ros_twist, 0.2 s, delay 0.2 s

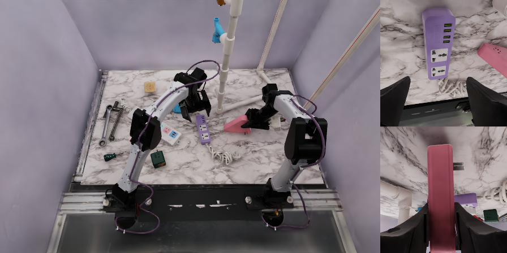R 343 -233 83, 5 26 -96, -99 15 -1, 30. L 372 -10 108, 11 -23 -97, 23 -94 24, 80. Camera -168 40 952, 50 -1 -87, -1 -100 0

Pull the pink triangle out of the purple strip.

right_twist: {linear: {x: 0.000, y: 0.002, z: 0.001}, angular: {x: 0.01, y: -0.01, z: 0.00}}
right_gripper: {position: 0.000}
left_twist: {linear: {x: 0.000, y: 0.000, z: 0.000}, angular: {x: 0.00, y: 0.00, z: 0.00}}
left_gripper: {position: 0.080}
